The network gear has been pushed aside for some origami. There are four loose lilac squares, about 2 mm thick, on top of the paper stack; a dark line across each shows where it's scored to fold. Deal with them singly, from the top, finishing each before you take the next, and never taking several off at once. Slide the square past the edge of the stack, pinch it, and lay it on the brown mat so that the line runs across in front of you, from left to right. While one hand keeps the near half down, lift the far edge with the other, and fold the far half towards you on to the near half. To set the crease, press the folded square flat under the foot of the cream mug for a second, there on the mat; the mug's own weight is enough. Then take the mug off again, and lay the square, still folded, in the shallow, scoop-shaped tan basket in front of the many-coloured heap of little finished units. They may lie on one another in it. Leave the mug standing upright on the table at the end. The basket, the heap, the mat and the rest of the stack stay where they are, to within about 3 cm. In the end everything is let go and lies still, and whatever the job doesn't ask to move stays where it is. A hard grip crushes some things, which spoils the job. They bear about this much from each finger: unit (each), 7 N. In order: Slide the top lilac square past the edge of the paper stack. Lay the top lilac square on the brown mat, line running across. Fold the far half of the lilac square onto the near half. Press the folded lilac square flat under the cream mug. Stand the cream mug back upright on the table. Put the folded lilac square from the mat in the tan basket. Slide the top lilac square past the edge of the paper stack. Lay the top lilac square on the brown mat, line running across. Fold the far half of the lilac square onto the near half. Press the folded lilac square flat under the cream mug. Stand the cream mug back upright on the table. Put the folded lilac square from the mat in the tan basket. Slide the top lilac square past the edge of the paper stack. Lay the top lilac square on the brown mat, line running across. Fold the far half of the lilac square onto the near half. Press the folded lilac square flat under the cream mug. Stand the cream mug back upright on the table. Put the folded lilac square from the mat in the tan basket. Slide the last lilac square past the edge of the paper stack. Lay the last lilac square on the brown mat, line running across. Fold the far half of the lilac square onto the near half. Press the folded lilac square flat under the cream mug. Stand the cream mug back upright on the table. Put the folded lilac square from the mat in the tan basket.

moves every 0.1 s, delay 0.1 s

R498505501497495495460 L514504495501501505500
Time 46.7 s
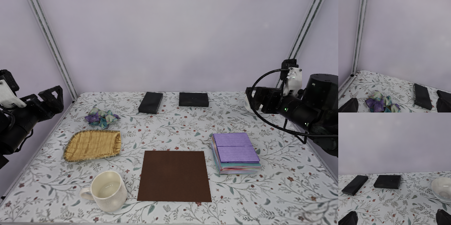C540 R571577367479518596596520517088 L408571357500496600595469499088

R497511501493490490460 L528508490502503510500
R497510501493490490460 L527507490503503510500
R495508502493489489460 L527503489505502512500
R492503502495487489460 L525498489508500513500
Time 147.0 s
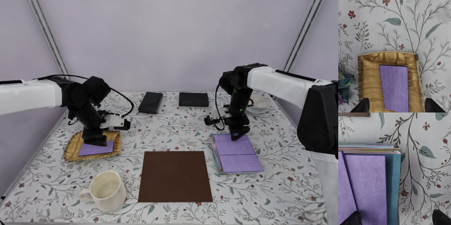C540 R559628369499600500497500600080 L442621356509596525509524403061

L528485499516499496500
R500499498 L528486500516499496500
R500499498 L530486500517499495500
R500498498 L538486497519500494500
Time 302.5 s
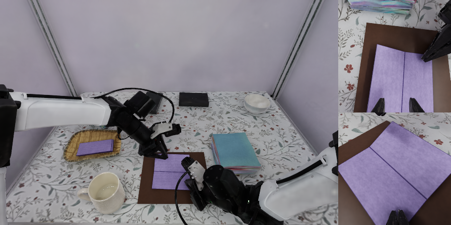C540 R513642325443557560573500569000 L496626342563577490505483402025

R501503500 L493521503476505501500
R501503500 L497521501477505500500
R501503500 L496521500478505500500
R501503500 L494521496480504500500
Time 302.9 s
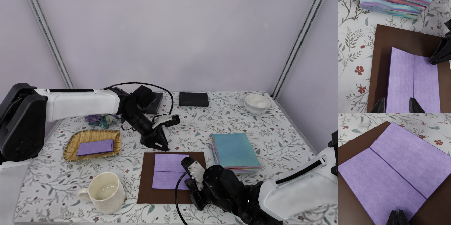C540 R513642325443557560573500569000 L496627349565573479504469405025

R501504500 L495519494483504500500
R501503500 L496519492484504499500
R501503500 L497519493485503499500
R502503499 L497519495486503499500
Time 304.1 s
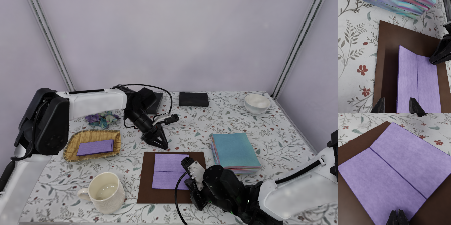C540 R513642325443557560573500569000 L496632353566567466501454411025

R501503499 L497509494495501500500
R501503500 L499502497
R501503500 L500497500
R502503499 L500497500
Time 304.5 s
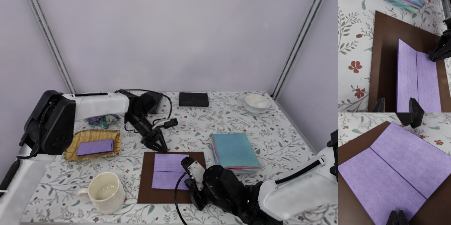C540 R512642325443557560573500569000 L495635351565565461500449414025

R502503499 L500498500
R502502499
R502502499
R502502499
R501501499
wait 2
L499498500
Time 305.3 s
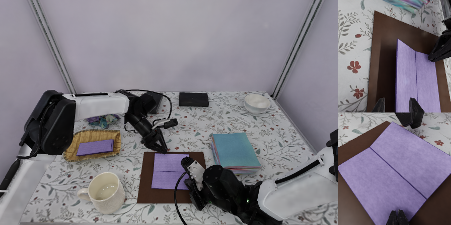C540 R512642325443557560573500569000 L495635351565565461500448414025

L500497500
L500497500
L500496501
L500496501
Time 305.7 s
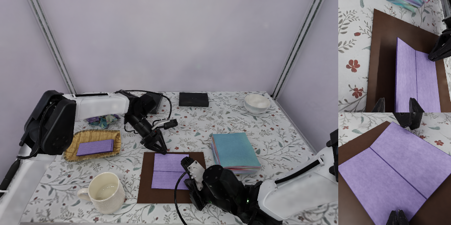C540 R512642325443557560573500569000 L495636351565565460500448415025

R500502500 L500502499497500500500
R500504501 L500507498494500500500
R500504501 L500512496491501500500
R500504500 L500515495489501500500
R500504500 L500517493488501500500
R500503501 L499521489486501500500
R500503500 L498518487487501500500
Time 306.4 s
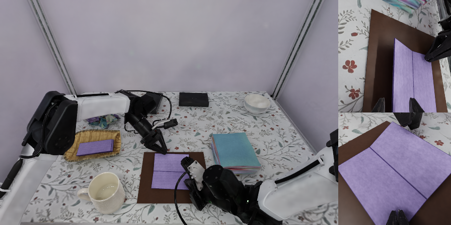C540 R512643325443557560573500569000 L495635350565562457499444417025

R500504500 L499515486488502500500
R500504500 L499514487489502500500
R500504500 L499515487489501500500
R500503500 L500508487490501500500
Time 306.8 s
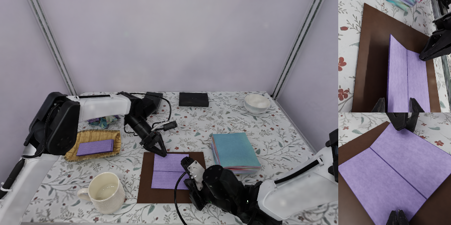C540 R512643325443556560573500569000 L495636347565559453499438421025

R500503500 L500501486492501501500
R500504500 L499495481494502502500
R500504500 L498487477496503503500
R501503500 L498482473499503504500
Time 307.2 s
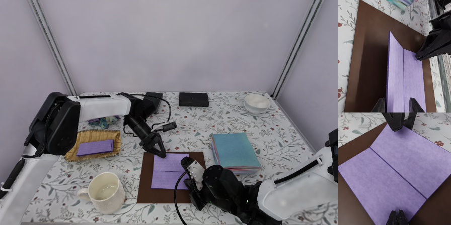C540 R512642325443556560573501569000 L494636345565558450499435424026

R501503499 L500477471503504503500
R501503499 L501482467505505504506
R501503499 L501491468507504505506
R501503499 L501503470508504506500
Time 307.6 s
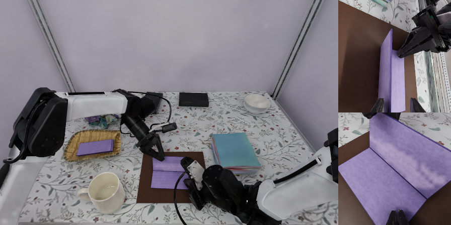C540 R512642325443556560573501569000 L493628336562559448497436423029

R501503499 L500511472510503506500
R498489501502500503500 L502512483510502505500
R495474503505500507500 L503511493510502504500
R493467504506500509500 L505508502509501503500
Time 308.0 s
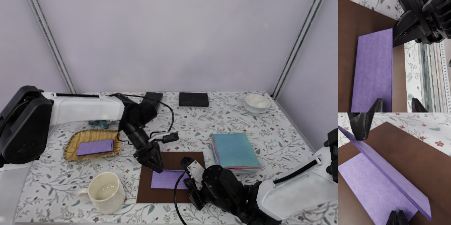C540 R512642325443556560573501569000 L492628327556565450497440420031

R486459496507497511500 L504509502510501502500
R479453488508494513500 L503509499511500502500
R488444486505495510500 L503509495511501501500
R501435489503497508500 L504508494511500500500
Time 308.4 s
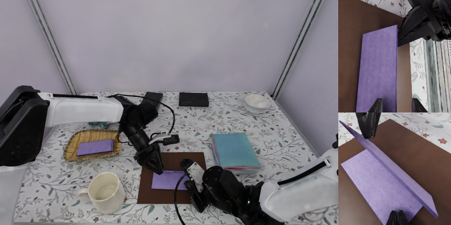C540 R512642322443558557571500571000 L492629326555570454498446416031

R514429494500500506500 L506509496511500500500
R511440498501500506500 L505510498509500500500
R516450499498501503500 L506512499510501502500
R519454501497501500500 L506515498511502504500
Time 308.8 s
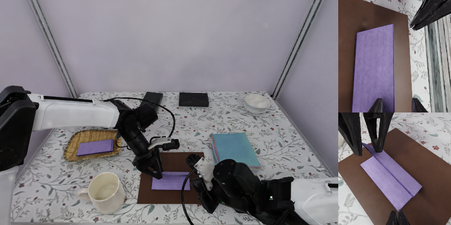C540 R517630317443562554569501573000 L492630324554573459497453412031

R523446501496502500500 L505517496512503506500
R513444503500501504500 L504514497510502505500
R516448507500501503500 L503515498512502506500
R523457510498500500500 L502516500513501507500
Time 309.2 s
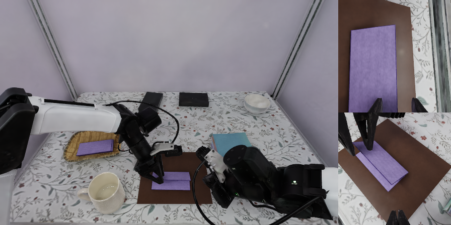C540 R526623316449571550571501571000 L492634322550578463496459409031

R530456515497500498500 L503518498515502508500
R519454514 L504515499512501506500
R517455514502497502500 L503513501513501506500
R520460516501496501500 L503511505514500506500
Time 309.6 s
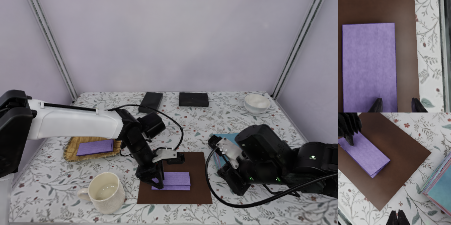C540 R537618319459580544574501567000 L492637319543585469496468405031

R526458522500497499500 L503510505516501507500
R518460522504497502500 L504508504513501506500
R517464520503495500500 L500497504511500505500
R520468519501494499500 L496486507510498504500
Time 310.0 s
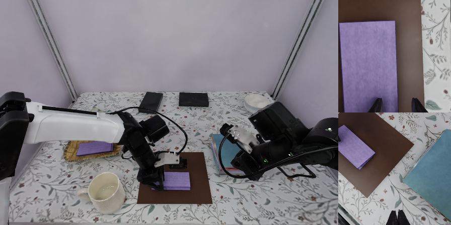C540 R547613323465586538576502566000 L493638319538590477495477403031

R527465525500495498500 L493475507510498504500
R519466524504496500500 L494478504508498504500
R506472516507494502500 L486477504508499505500
R496478510509494503500 L480476504508499506500
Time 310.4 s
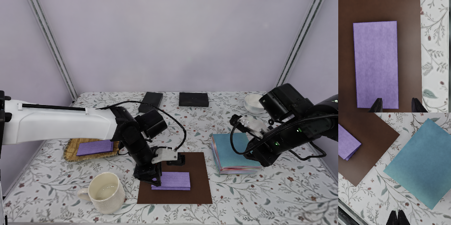C540 R556609327471591530576503565000 L490632320537592484497484401031

R491478511511495505500 L472472505510499507500
R490476516512496506500 L477477505508499506500
R489475517513497507500 L470483505509500507500
R489475518513497507500 L462492506508499509500
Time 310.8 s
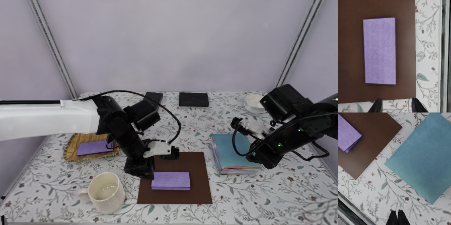C540 R557610325472592527574503567000 L485621320535593491498491400031

R490476518513498507500 L453493507509499510500
R492479516512499506500 L462495507508499509500
R493483513509499505500 L462497508509500508500
R495489509506500503500 L460503508509500508500
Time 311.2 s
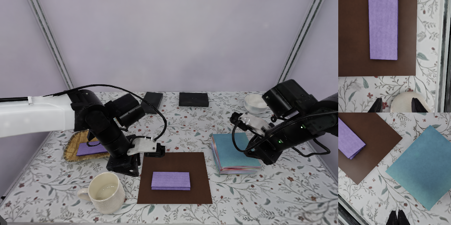C540 R555606328468589532573501569000 L474616320531595498500498400031

R497495506503500501500 L453508508508500510500
R500500502 L461506509508500508500
R501502500 L468504510508500507500
R502503499 L472507508507501507500
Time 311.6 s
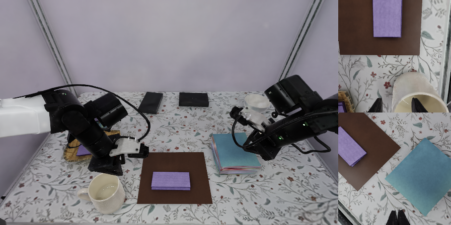C540 R554603330465587536572500569000 L462615320527596504501504400031

R502503499 L473508508505500507500
R502503499 L476507508505500507500
R502503499 L480506508505500506500
R501503499 L483507506504501506500
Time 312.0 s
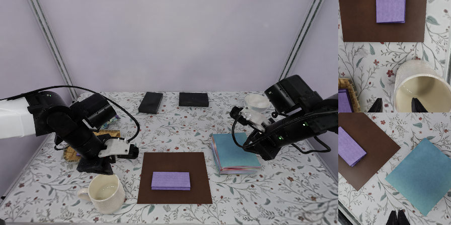C540 R554603330465587536572500569000 L455615321525596508501508400031

R501503499 L485507506503501506500
R501503499 L486507506503500506500
R502503499 L486507506503500506500
R502503499 L485507505503500506500
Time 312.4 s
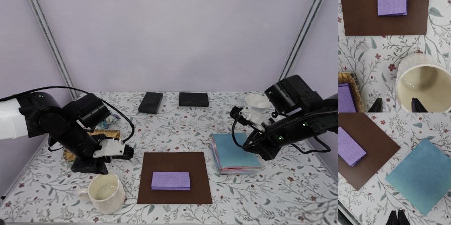C540 R554603330465587536572500569000 L452615321524597511501511401031

R502503499 L488506506502500505500
R501503499 L491507506502500505500
R501503498 L494507505501500505500
R501502498 L495508504501500505500
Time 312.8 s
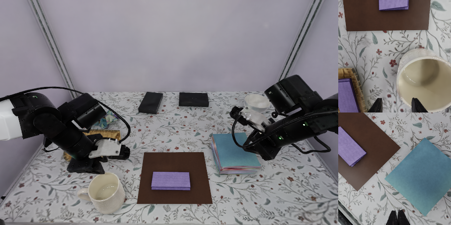C540 R554603330465587536572500569000 L450615321523597512501512401031

R501502499 L496507505501500504500
R501502499 L496507504501500504500
R500502499 L497507504500500504500
R500502499 L498506503500500503500
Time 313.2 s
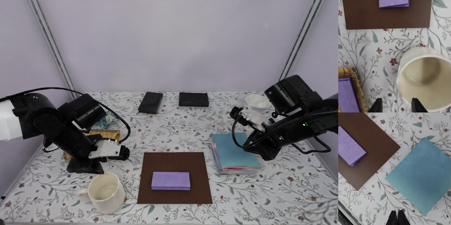C540 R554603330466587536572500569000 L449615321522597513500513401031

L499506502
L500504502
L500502501
hold
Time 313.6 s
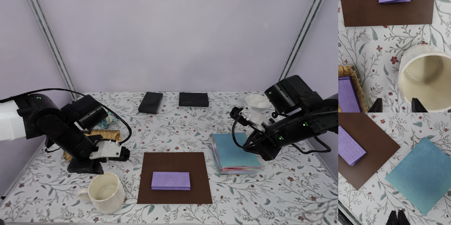C540 R554603329466587536572500569000 L448617322519597513500513401031

hold
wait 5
L505511499
L508521498
L509524498
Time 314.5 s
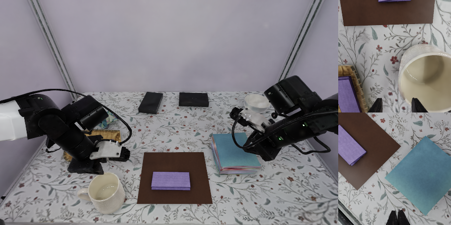C540 R554604329466587535572500569000 L448618322519597513500513401031

L510523501
L513517503
L513515504502499498500
L511513504
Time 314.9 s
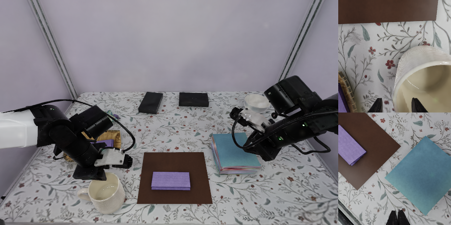C540 R554604329466587535572500569000 L449625322518598511499511401031

L510511503
L508507502502499498500
L507507501
L507507501
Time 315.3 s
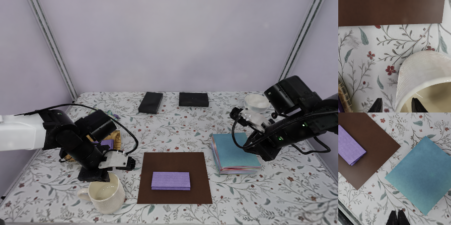C540 R554604329466587535572500569000 L450629322518598511499512401031

L507509501
L507509501
L506507501
L506503501
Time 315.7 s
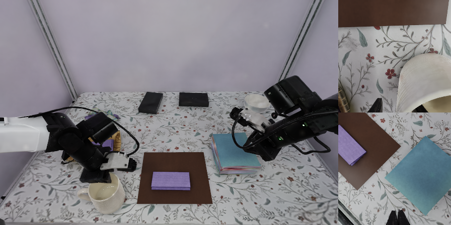C540 R554604329466587535572500569000 L451631323518598511500512401031

L505501500
L505501500
L504501499
L504501499
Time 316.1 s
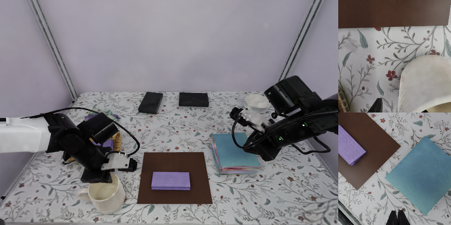C540 R554604329466587535572500569000 L451632323519597512500512401031

L503501499
L502501500
hold
hold
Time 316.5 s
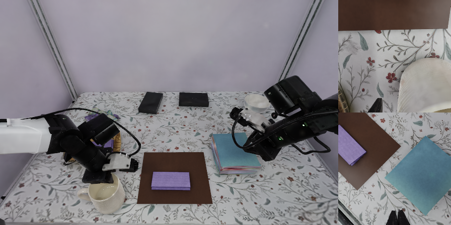C540 R554604329466587535572500569000 L452632323519597513500513401031

hold
L500500499500500500468
L500500499500500500468
L500500500500500500483
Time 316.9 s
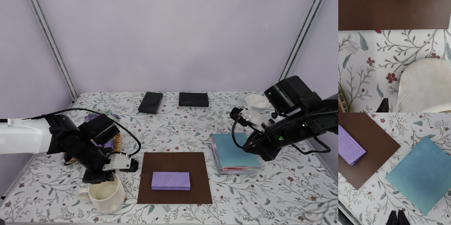C540 R554604329466587535572500569000 L452632323519597513500513401013

L500499500500500500491
L500499500500500500491
L500499500500500500490
L501491500
L501483500
L503470500
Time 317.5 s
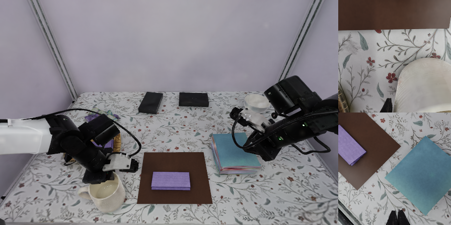C540 R554604329466587535572500569000 L452632323518597513500513401010

L505457501
L522454507501500497490
L534460509502500496490
L533472507501500497490
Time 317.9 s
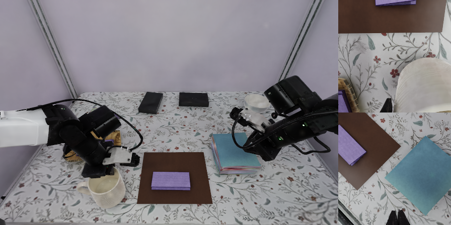C540 R554604329466587535572500569000 L455624324518597513500513401010

L536484507
L537488509500499498490
L542487512501499497490
L547486514503499495490
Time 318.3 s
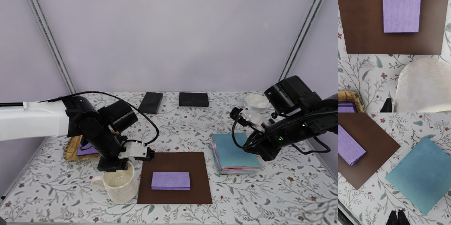C540 R554604329466587535572500569000 L466622326518598512499512401010

L548485514503499495490
L548484514503499495490
L549484515503499494490
L548484514503499495490
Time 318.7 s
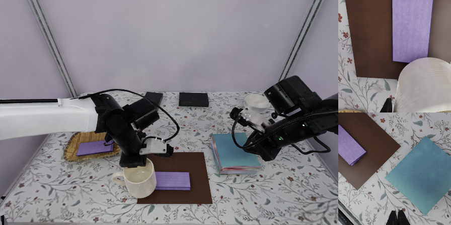C540 R554604329466587535572500569000 L480623330520597513499514401010

L543484512503499495490
L544483512502499495490
L544483512502499495490
L532482510502499496490
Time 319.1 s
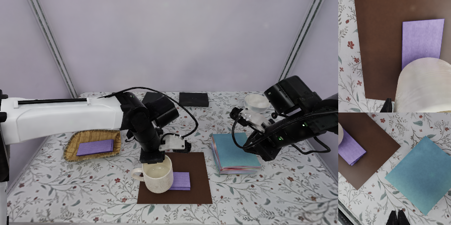C540 R554604329466587535572500569000 L493624334522597515499515401010

L528483508502499496490
L524483506502499497490
L519486505501499498490
L514491504
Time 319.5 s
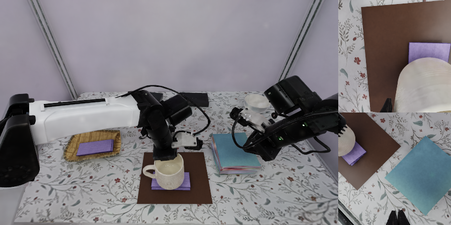C540 R554604329466587535572500569000 L501624337522596515500516401010

L504497501500499500490
L500498500500500501490
L500498501
L500497500500500500490
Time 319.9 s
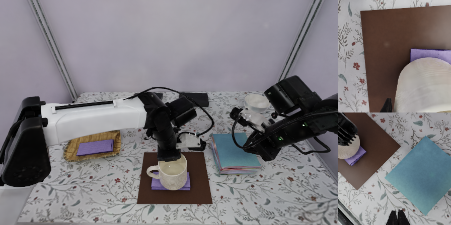C540 R554604329466587535572500569000 L503627337520597515500515401010

L499495499
L498496498500500499490
L498498498
L501495500500500499490
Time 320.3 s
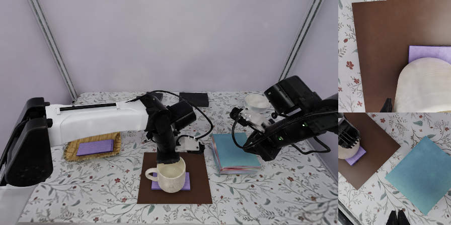C540 R554604329466587535572500569000 L501630337517598513500513401010

L504494502
L503495501
L503495501
L503495501
L503495501
L503495501
L503495501
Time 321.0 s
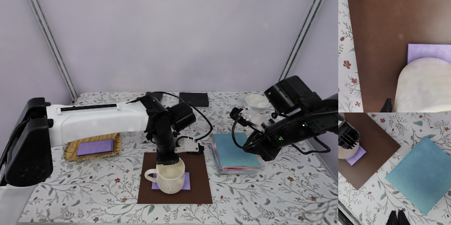C540 R554604329466587535572500569000 L501630337517598513500513401010

L503495501
L502495501
L502495501
L502495501
L502495501
L502495501
L502495501
L502495500
L502495501
L502496500
L502495501500500499514
L502496501500500499512
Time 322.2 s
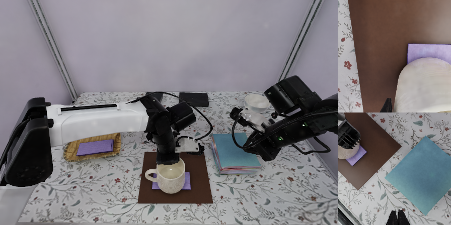C540 R554604329466587535572500569000 L501630337518598513500513401010

L502496501500500499510
hold
L497501499
L497501499
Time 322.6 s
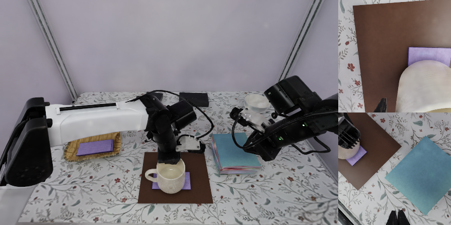C540 R554604329466587535572500569000 L503629337520597513500513401021

L497501499
L497501499
L497501499
L497501499
L497501499
L497501499
L497501499
L497501499
L498501500
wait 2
